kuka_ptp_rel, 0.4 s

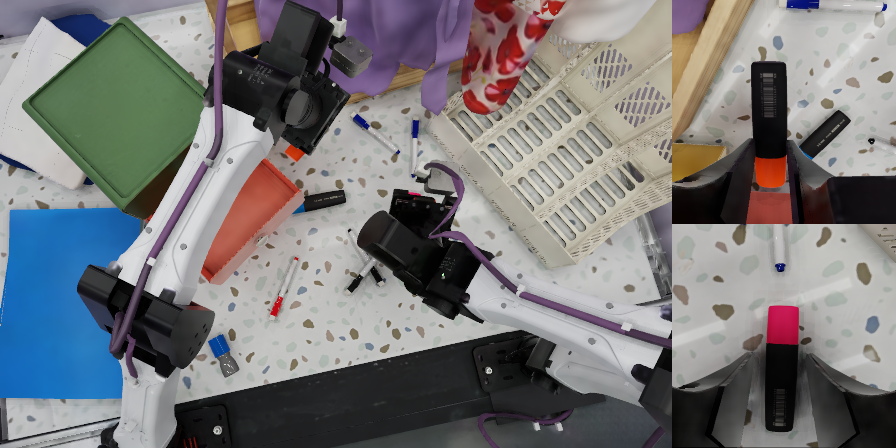R joints 46 87 38 -14 42 55, 269 -158 27, 71 -23 -67, -33 -94 -3, 46. L joints -37 137 136 -66 5 13, 414 -14 112, 26 -30 -92, -77 -64 -1, 26. Camera 147 -4 758, 18 -3 -98, -21 -98 0

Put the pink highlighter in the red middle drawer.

R: PTP_REL {A1 -0.16, A2 0.76, A3 0.06, A4 0.10, A5 -0.01, A6 0.05}
R: GRIP(45.2)
L: PTP_REL {A1 0.44, A2 0.30, A3 7.58, A4 -6.88, A5 1.46, A6 3.84}
L: GRIP(0.0)
